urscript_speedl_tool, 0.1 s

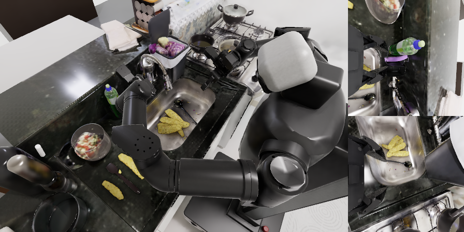R 198 759 753, -22 94 26, 76 0 65, 92. L -232 704 598, -45 80 40, 62 -4 78, 54. Camera 822, 0 81 58, 100 1 0

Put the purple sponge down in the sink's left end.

speedl(in_tool([0.000, 0.000, 0.000, 0.00, 0.00, 0.00]), a=5) # right
rq_move(0) # right
speedl(in_tool([0.015, -0.001, 0.045, 0.10, 0.02, -0.13]), a=5) # left
rq_move(158) # left
